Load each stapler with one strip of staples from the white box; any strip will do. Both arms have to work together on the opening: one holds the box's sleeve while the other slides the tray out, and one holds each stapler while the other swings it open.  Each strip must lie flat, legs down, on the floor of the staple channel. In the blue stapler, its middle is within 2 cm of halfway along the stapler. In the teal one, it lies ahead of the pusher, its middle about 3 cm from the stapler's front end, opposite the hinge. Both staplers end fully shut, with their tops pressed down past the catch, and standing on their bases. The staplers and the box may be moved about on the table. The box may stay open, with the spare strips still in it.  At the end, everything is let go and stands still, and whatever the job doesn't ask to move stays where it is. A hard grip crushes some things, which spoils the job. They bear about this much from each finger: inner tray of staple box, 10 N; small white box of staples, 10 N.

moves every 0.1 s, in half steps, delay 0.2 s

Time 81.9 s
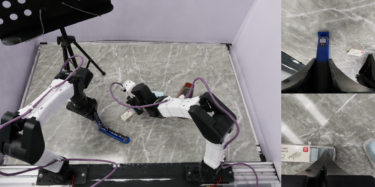C558 R496735375451570552565490575000 L451717349500600502543498590025

R501472498496512513518
R497472495489522522518
R497472497490520520516
R495476494493516519500
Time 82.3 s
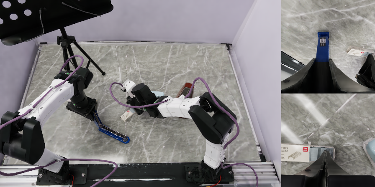C558 R496735375451570552565489575001 L451717349500600502543498590025

R494474498496510513500
R494474498499506512500
R496474501499506512500
R496474501499504510500
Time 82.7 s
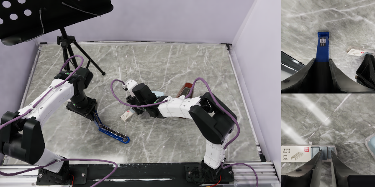C558 R496735374452570553570495571017 L451717349500600502543498590025

R496474501501504511500
R491476502504500509500
R488476505504500509500
R488482507504498507500
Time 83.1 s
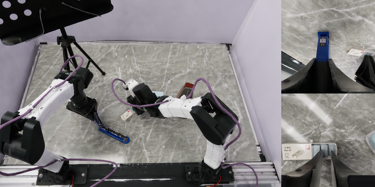C558 R497735373452571552572497569017 L451717349500600502543498590025

R490488507505498506500
R490490507505498506500
R492492506
R494494507
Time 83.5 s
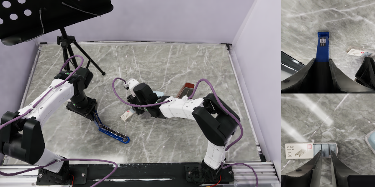C558 R496733373451570553572499569017 L451717349500600502543498590025

R497496503
hold
hold
hold
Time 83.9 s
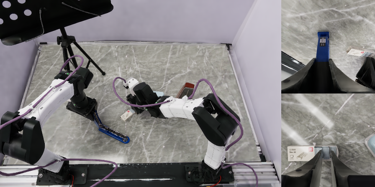C558 R495732374449567554572499569017 L451717349500600502543498590025

hold
R501508498496502499482
R501514496494506500482
R500520494491508502490
R500526494489510503500
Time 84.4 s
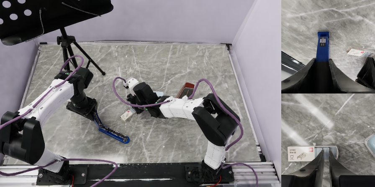C558 R495732374449567554572499569005 L451717349500600502543498590025

R502526494489508501500
R502532494487508501500
R502538492485508500500
R502538492488508499500
